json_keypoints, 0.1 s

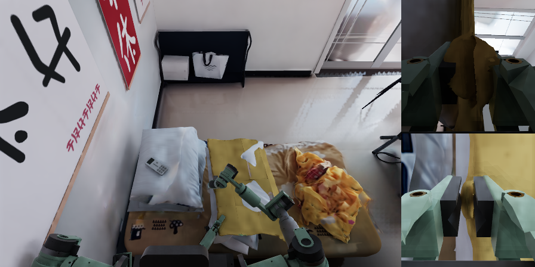R 516 -150 379, 40 4 -91, 4 -100 -3, 10. L 320 -189 361, 81 -59 -2, 4 2 100, 9. Camera -109 -61 1609, 65 0 -76, 0 -100 0
{"right": {"points": [467.7, -155.0, 488.7, 515.3, -134.9, 379.4, 516.4, -164.7, 378.5]}, "left": {"points": [223.8, -117.6, 364.1, 321.0, -188.5, 375.9, 319.8, -189.0, 346.9]}}

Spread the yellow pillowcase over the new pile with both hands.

{"right": {"points": [467.8, -154.1, 489.0, 515.3, -127.1, 379.8, 517.0, -172.2, 378.7]}, "left": {"points": [223.3, -117.1, 368.7, 320.9, -187.8, 392.3, 318.7, -188.7, 339.5]}}
